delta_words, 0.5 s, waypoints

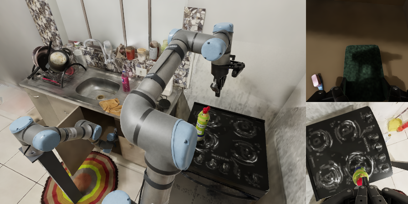R 317 542 671, 13 98 -12, -65 -1 -76, 0. L -361 1601 1217, 14 80 59, 97 0 -24, 66. Camera 1628, 0 66 75, 100 0 0

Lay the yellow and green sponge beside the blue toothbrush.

R right 0 tipaway 0 L down 6 tipaway 0 close 41
